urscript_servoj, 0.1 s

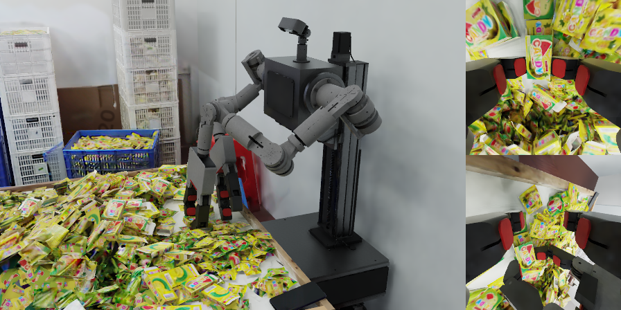R joints 147 -98 -138 -86 -124 -86 68, 355 160 63, 7 66 -75, -4 76 65, 106. L joints -139 -98 147 -80 -35 103 115, 493 134 24, 11 -10 -99, 2 99 -10, 25. Camera 903 1675 883, -32 -88 -34, -94 34 0
servoj([2.5713, -1.7174, -2.4002, -1.5034, -2.1621, -1.5082, 1.1838]) # right
rq_move(0) # right
servoj([-2.4204, -1.7047, 2.5629, -1.3899, -0.6186, 1.7897, 2.0009]) # left
rq_move(194) # left

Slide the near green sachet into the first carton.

servoj([2.5640, -1.7059, -2.4012, -1.5171, -2.1643, -1.5126, 1.1851]) # right
servoj([-2.4168, -1.7055, 2.5625, -1.3935, -0.6218, 1.7885, 2.0035]) # left
rq_move(218) # left
